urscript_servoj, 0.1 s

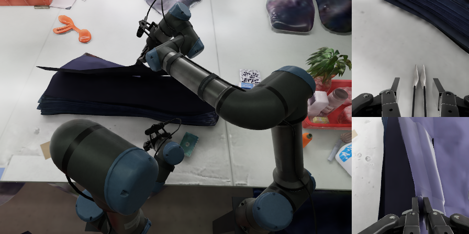R joints -49 -123 -69 -53 119 -37, 610 216 285, -4 61 -79, 99 -8 -11, 9. L joints -119 -102 -152 5 125 -57, 328 144 51, 54 36 -76, 55 -83 0, 44. Camera -110 28 1009, 51 1 -86, 4 -100 1
servoj([-0.8529, -2.1506, -1.2047, -0.9233, 2.0826, -0.6462]) # right
rq_move(229) # right
servoj([-2.0765, -1.7776, -2.6588, 0.0900, 2.1841, -0.9908]) # left
rq_move(127) # left

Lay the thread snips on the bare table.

servoj([-0.8021, -2.0909, -1.3967, -0.7541, 2.0322, -0.6098]) # right
rq_move(255) # right
servoj([-1.8880, -1.6433, -2.7624, 0.1705, 2.1062, -0.7862]) # left
